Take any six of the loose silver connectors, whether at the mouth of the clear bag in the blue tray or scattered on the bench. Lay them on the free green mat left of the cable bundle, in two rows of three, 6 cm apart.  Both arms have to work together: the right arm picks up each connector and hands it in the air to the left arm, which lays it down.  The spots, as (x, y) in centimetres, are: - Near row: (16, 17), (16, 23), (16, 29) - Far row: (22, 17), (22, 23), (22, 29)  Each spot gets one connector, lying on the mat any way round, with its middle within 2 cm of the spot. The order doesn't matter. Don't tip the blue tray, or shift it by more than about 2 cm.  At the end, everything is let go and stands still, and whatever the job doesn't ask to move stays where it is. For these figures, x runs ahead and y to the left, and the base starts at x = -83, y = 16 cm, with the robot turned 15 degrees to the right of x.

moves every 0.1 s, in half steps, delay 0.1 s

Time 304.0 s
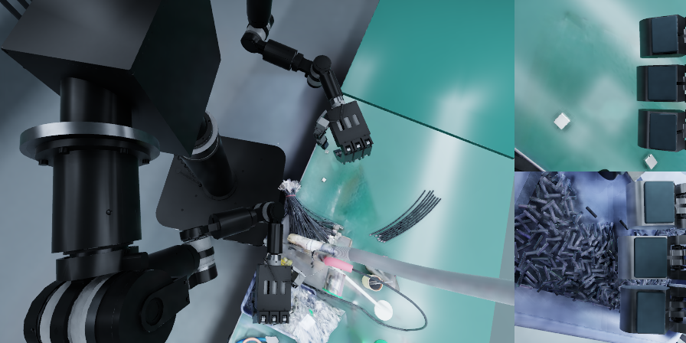C571 R513729215488599501567507574009e456667259 L569705338502599512582505444031e497671434 E500550

R527454484503478495512
R525462482501476496509
R521472485502480498508
R512486491502490498500
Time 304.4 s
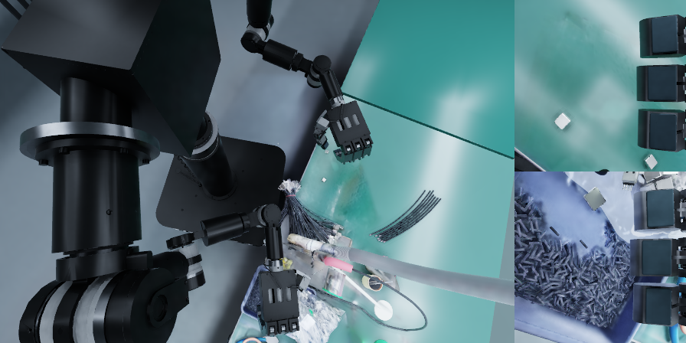C571 R519721212489599501555505583027e448669255 L569705338502599512583505444031e497671434 E500550

R503496497
hold
hold
hold
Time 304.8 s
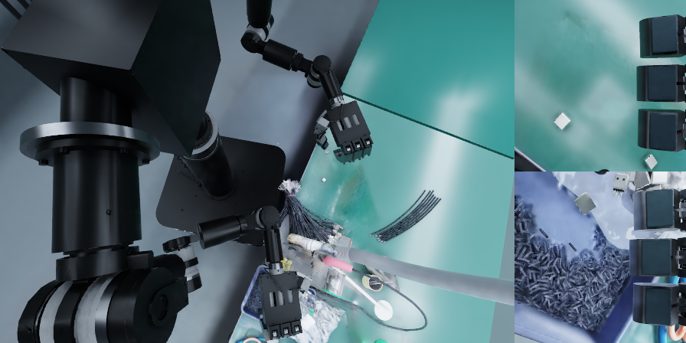C571 R519719211490599501553504585027e446669253 L569705338502599512582505444031e497671434 E500550

hold
R490504494491504506495
R479508490482510510495
R475514487476514513494
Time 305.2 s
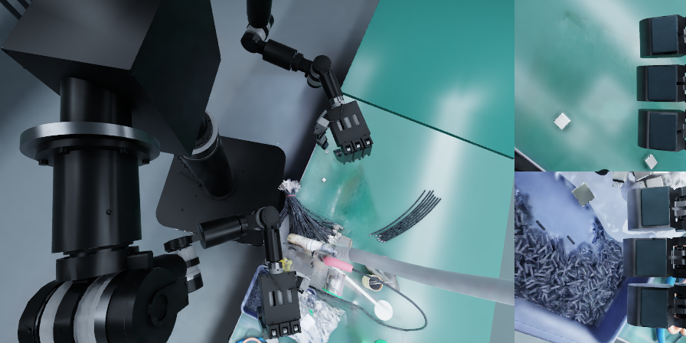C571 R518720210487599497555510583021e448669253 L569705338502599512582505444031e497671434 E500550

R475520487475514516493
R486522493485508507500
R498524498
R500518500
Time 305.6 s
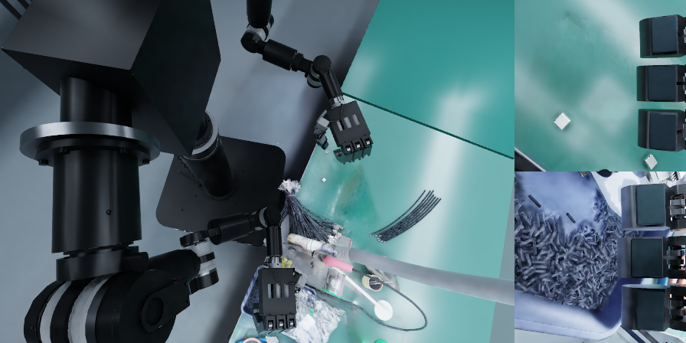C571 R514725209479597485559525577014e458668256 L569705338502599512582505444031e497671434 E500550

R500510500
hold
hold
hold
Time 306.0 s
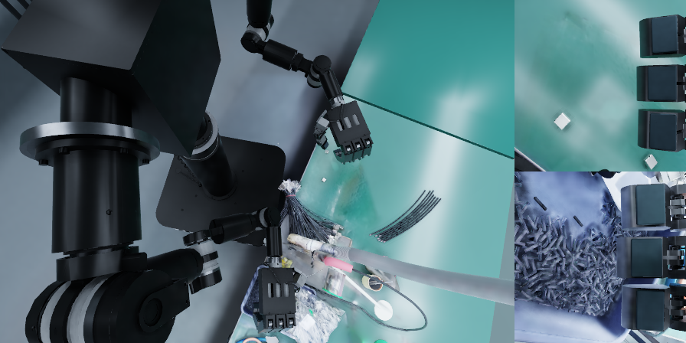C571 R514727208479597484559525576014e459667257 L569705338502599512582505444031e497671434 E500550

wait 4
R498500502
R495500503502496500500
R489500506502492502500
R482502510500488502500
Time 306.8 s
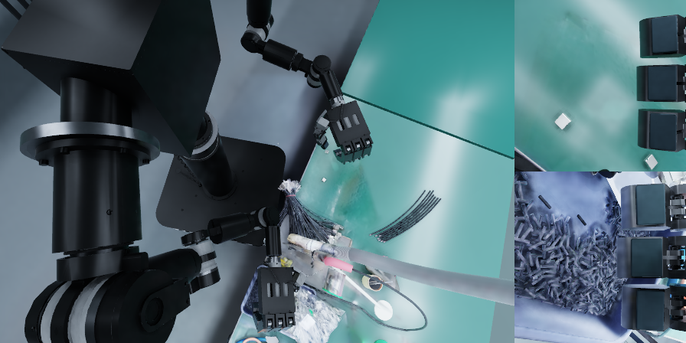C571 R513727210480597485557524578013e455668256 L569705339502599512583505444031e497671434 E500550

R477502509500484500500
R475500509500484500500
R478500511500484500500
R478500511500484500500
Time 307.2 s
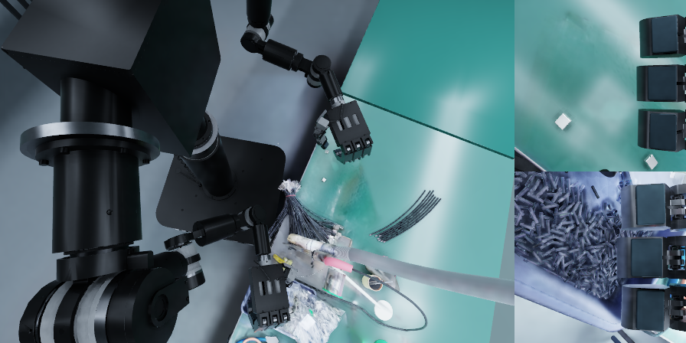C571 R509727211482597483549524584013e446669254 L569705339502599512583505444031e497671434 E500550

R478500511500484500500
R480502510500484500500
R482502510500486502500
R489500504500492502500
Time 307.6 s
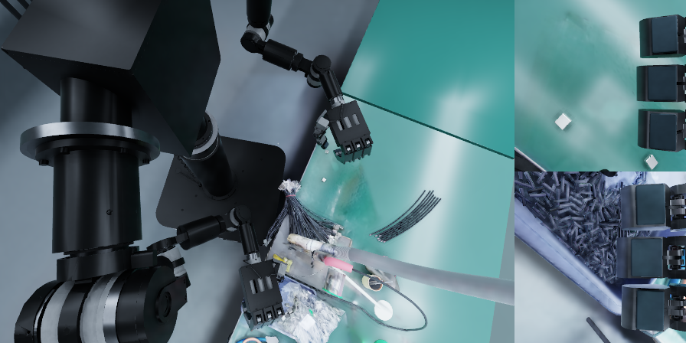C571 R505727214484597481539524589013e436669252 L569705339502599512583505444031e497671434 E500550

hold
hold
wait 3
R500496500
R500490500
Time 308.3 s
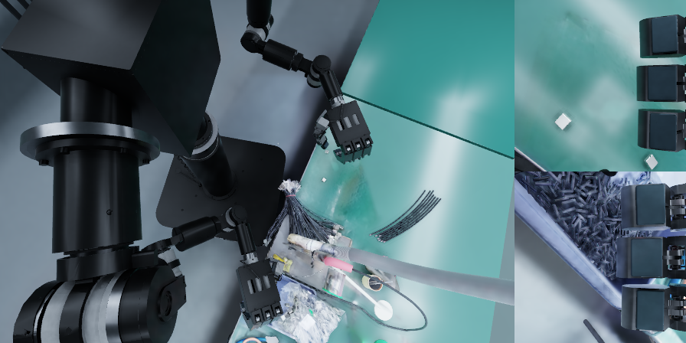C571 R504727214484597481537524590013e433669250 L569705339502599512583505444031e497671434 E500550

R507486496500502498500
R513484493
R526488488502508498500
R539492481503512497500
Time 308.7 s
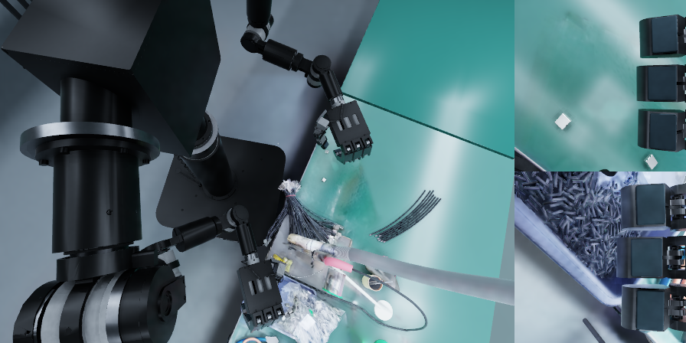C571 R506724213484597481538523589013e434669250 L569705338502599512583505444031e497671434 E500550

R532496485502510498500
R523498491502506498500
R511498496
hold
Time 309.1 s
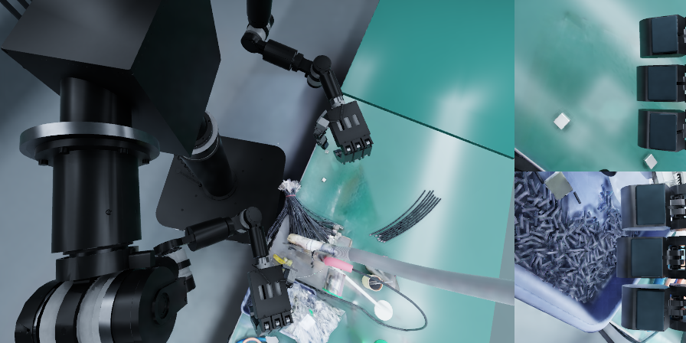C571 R512723210485597484544521587013e441670251 L569705338502599512582505444031e497671434 E500550

hold
hold
hold
R495508503500508500500
R489514506500514500500
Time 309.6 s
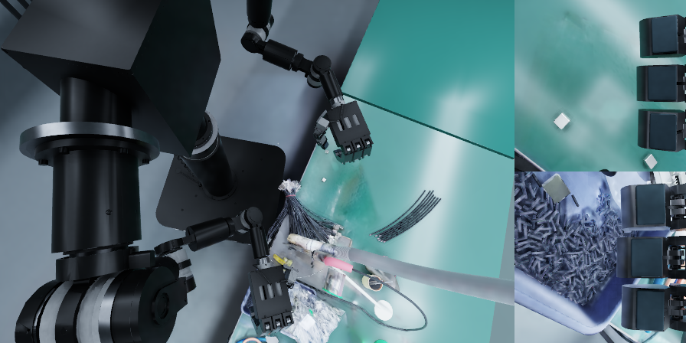C571 R511724210484597484545522586013e441670251 L569705338502599512582505444031e497671434 E500550

R493514506500510500500
R497516503
R497512503
R498508502
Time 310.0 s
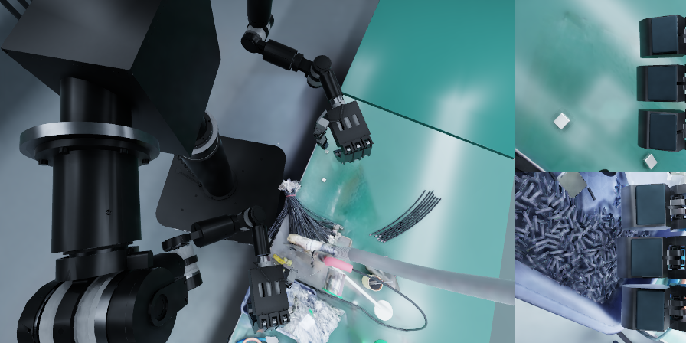C571 R510727211483597485550522584013e445669254 L569705338502599512582505444031e497671434 E500550

R498506500
R498504500
hold
hold
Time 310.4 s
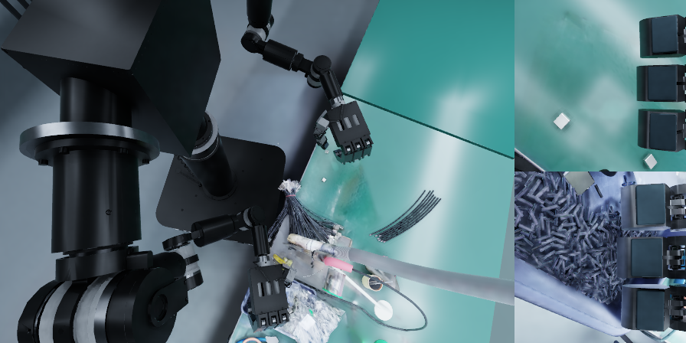C571 R509728211483597485550522584013e446669254 L569705338502599512582505444031e497671434 E500550

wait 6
R503502503
R504502507500498500500
R501502504
R498502502
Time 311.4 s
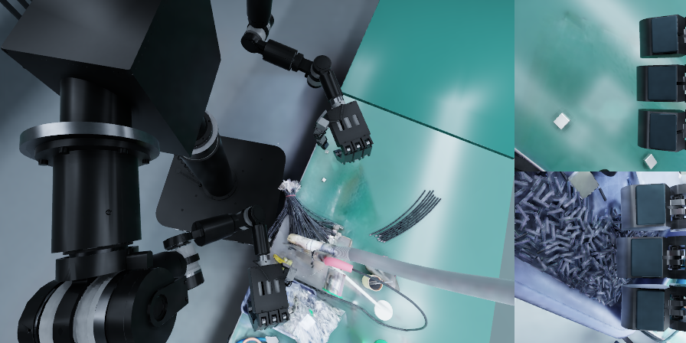C571 R510728212483597485550522584013e446669255 L569705338502599512582505444031e497671434 E500550

hold
R500500500
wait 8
R498502502
R498502502
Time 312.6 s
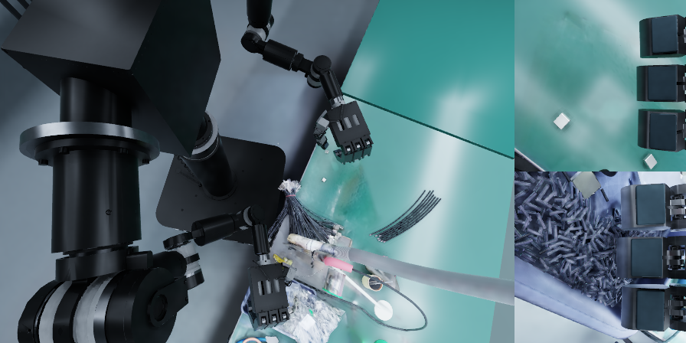C571 R510729212484597485550521584013e446669255 L569705338502599512582505444031e497671434 E500550

R498502502
R498502500
hold
hold
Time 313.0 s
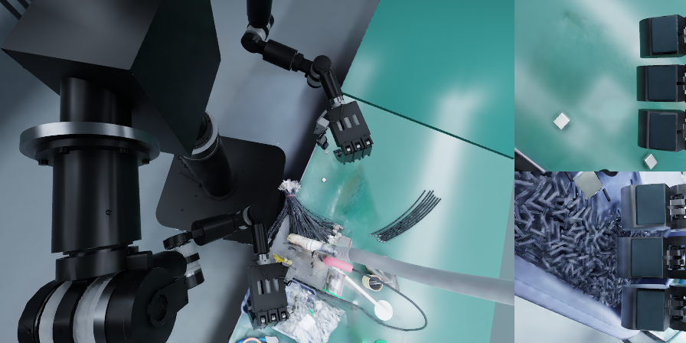C571 R510729212484598485550521584013e446669255 L569705338502599512582505444031e497671434 E500550

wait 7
R500498500500500498500
R498498502
R497498503
R495498503
R494500501
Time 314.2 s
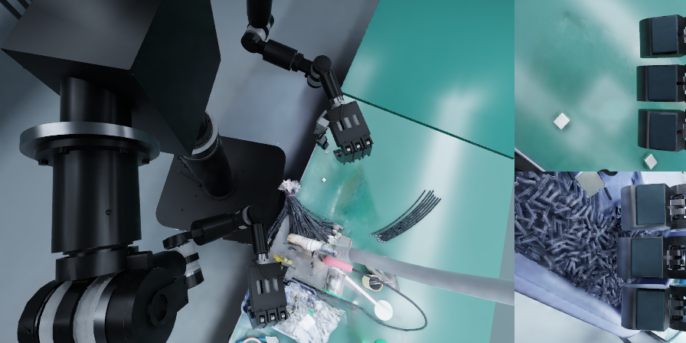C571 R509729213485598485550521584013e446669255 L569705338502599512582505444031e497671434 E500550

hold
R498500500
R498498500
hold
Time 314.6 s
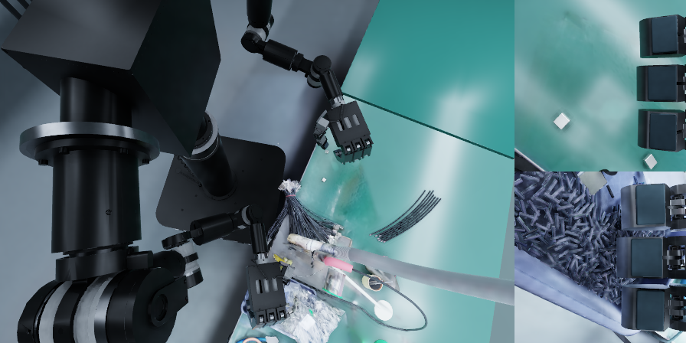C571 R509729213485598485550521584013e446669255 L569705338502599512582505444031e497671434 E500550

hold
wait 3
R500500502
R498500502
hold
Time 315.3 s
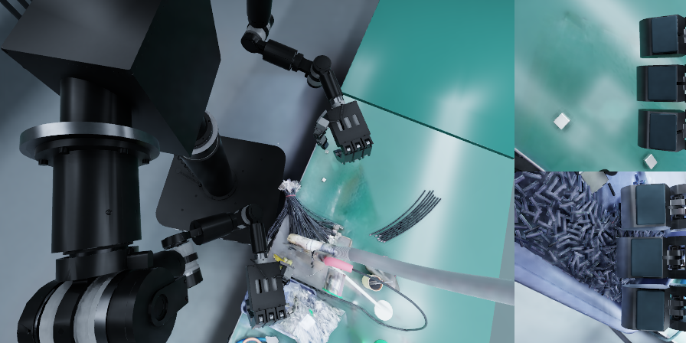C571 R508729213485598485550521584013e445669255 L569705338502599512582505444031e497671434 E500550

R498498500
hold
hold
hold
